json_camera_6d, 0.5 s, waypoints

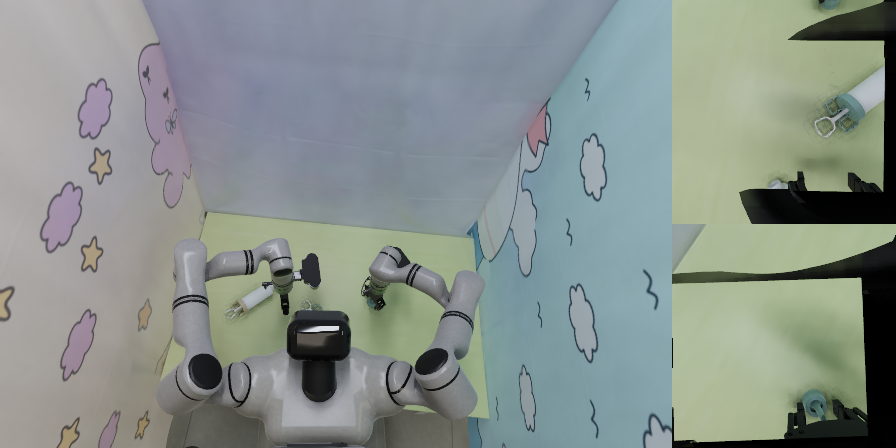R 123 253 1325, -2 47 88, 51 76 -40, 41. L -161 241 1263, -7 48 88, 14 87 -46, 61. Camera 1316, 2 -47 -88
{"right": {"position": [0.123, 0.253, 1.325], "rotation": [0.860, -0.440, 0.260, 0.510, 0.763, -0.396], "gripper": 0.041}, "left": {"position": [-0.161, 0.241, 1.263], "rotation": [0.987, -0.094, 0.131, 0.145, 0.874, -0.465], "gripper": 0.061}}

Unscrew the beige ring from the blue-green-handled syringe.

{"right": {"position": [0.123, 0.253, 1.325], "rotation": [0.859, -0.441, 0.260, 0.512, 0.763, -0.395], "gripper": 0.042}, "left": {"position": [-0.065, 0.290, 1.240], "rotation": [0.908, 0.396, -0.138, -0.415, 0.796, -0.441], "gripper": 0.062}}
